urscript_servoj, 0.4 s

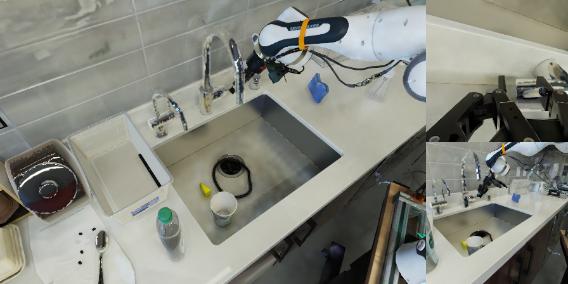R joints -36 43 15 -80 26 136 -40, 757 -254 238, 43 31 -85, -2 94 34, 40. Camera 412 491 931, 32 -54 -78, -86 -51 0
servoj([-0.6283, 0.7561, 0.2656, -1.4031, 0.4508, 2.3805, -0.7023])
rq_move(139)

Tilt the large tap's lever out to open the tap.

servoj([-0.6250, 0.7944, 0.2569, -1.3491, 0.4370, 2.3576, -0.6997])
rq_move(140)
